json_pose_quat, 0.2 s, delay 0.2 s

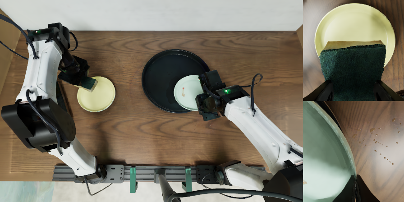R 260 -178 108, 14 -2 -99, -96 -26 -14, 3. L 365 324 167, -1 -1 -100, 92 -38 -1, 41. Camera 63 36 787, 32 0 -95, 1 -100 0
{"right": {"position": [0.260, -0.178, 0.108], "rotation": [0.038, -0.791, 0.607, -0.062], "gripper": 0.003}, "left": {"position": [0.365, 0.324, 0.167], "rotation": [0.002, 0.832, 0.555, -0.007], "gripper": 0.041}}

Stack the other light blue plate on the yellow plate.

{"right": {"position": [0.271, -0.108, 0.121], "rotation": [0.070, -0.838, 0.538, -0.064], "gripper": 0.000}, "left": {"position": [0.365, 0.323, 0.167], "rotation": [0.002, 0.832, 0.555, -0.006], "gripper": 0.031}}
